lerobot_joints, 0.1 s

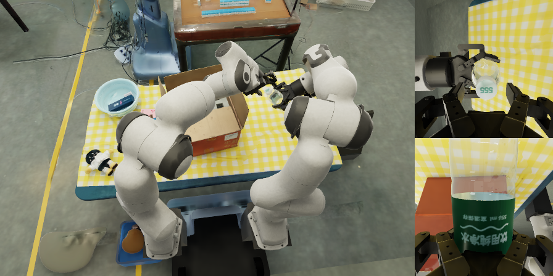R joints -14 10 -15 -118 42 92 -4, 479 -322 262, -6 77 -64, -100 -8 0, 45. L joints -47 9 6 -108 -44 139 119, 474 -269 368, 5 -64 -77, -2 77 -64, 61. Camera -194 36 1192, 48 -2 -88, -8 -100 -1
{"right_j1.pos": -14.0, "right_j2.pos": 9.8, "right_j3.pos": -14.6, "right_j4.pos": -117.5, "right_j5.pos": 42.4, "right_j6.pos": 92.2, "right_j7.pos": -3.9, "right_grip.pos": 53, "left_j1.pos": -47.4, "left_j2.pos": 8.6, "left_j3.pos": 5.5, "left_j4.pos": -108.0, "left_j5.pos": -43.7, "left_j6.pos": 139.1, "left_j7.pos": 119.0, "left_grip.pos": 72}

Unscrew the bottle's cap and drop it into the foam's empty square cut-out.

{"right_j1.pos": -14.0, "right_j2.pos": 9.8, "right_j3.pos": -14.6, "right_j4.pos": -117.5, "right_j5.pos": 42.4, "right_j6.pos": 92.2, "right_j7.pos": -3.9, "right_grip.pos": 6, "left_j1.pos": -47.4, "left_j2.pos": 8.7, "left_j3.pos": 5.5, "left_j4.pos": -107.9, "left_j5.pos": -43.8, "left_j6.pos": 138.9, "left_j7.pos": 119.4, "left_grip.pos": 59}
